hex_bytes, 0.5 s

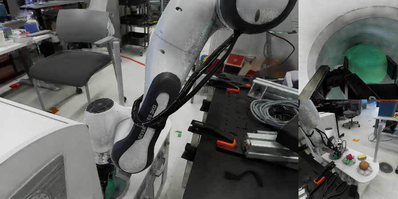R -148 625 416, -7 100 -1, -20 -3 -98, 60. Camera 598, 0 54 84, 100 0 0

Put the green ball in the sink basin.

8068008068028008151B2
